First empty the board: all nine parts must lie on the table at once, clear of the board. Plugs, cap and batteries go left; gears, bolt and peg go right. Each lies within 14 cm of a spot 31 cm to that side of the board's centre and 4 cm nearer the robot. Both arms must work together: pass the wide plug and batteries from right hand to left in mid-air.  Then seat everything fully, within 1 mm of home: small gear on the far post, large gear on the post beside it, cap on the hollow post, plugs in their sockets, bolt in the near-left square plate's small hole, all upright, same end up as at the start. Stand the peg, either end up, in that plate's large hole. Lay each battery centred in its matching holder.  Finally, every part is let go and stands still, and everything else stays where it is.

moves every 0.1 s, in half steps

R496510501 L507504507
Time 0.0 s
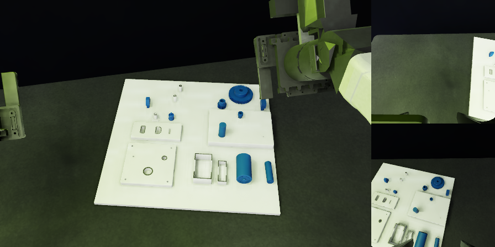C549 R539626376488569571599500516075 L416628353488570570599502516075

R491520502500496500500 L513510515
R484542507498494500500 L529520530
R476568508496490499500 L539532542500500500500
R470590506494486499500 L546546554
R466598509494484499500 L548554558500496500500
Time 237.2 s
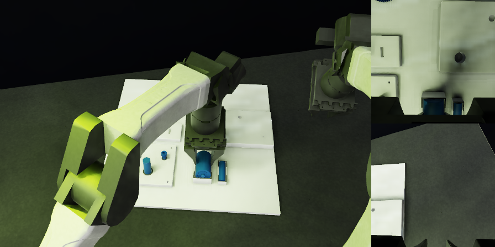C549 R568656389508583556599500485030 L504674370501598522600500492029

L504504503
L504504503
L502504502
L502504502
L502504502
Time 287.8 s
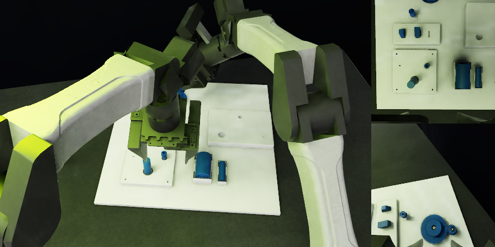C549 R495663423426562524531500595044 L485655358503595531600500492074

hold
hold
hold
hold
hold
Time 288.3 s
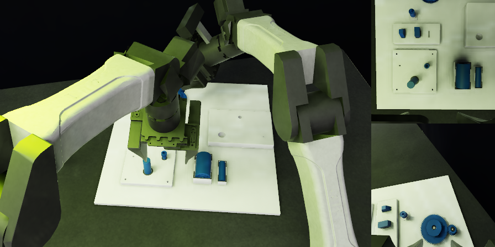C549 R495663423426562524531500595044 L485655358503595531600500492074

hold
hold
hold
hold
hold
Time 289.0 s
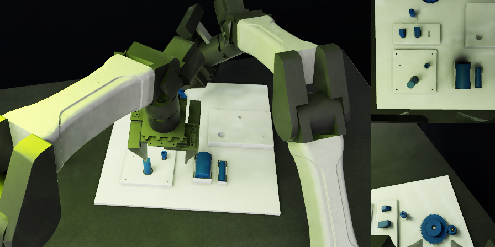C549 R495663423426562524531500595044 L485655358503595531600500492074

done
